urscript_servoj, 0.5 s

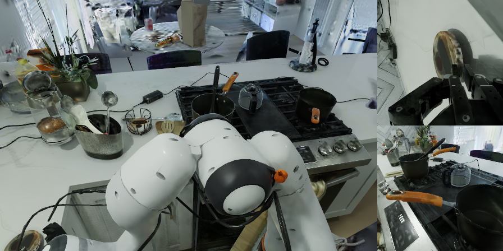R joints 41 27 11 -107 -93 132 33, 553 491 33, 86 -4 -51, -51 3 -86, 10. Camera 8 440 758, 49 -61 -63, -78 -62 0
servoj([0.7212, 0.4742, 0.1982, -1.8746, -1.6181, 2.3099, 0.5784])
rq_move(226)

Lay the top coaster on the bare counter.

servoj([0.7201, 0.4692, 0.1974, -1.8796, -1.6181, 2.3116, 0.5784])
rq_move(188)
